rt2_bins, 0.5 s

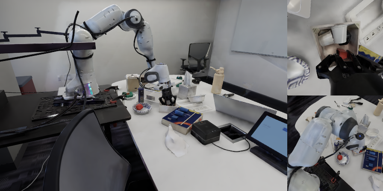R 565 -124 35, 18 -15 -97, 73 -64 24, 38. Camera -42 -1002 580, 37 84 -39, 92 -40 0

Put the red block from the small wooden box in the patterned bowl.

0 128 135 164 128 128 128 255
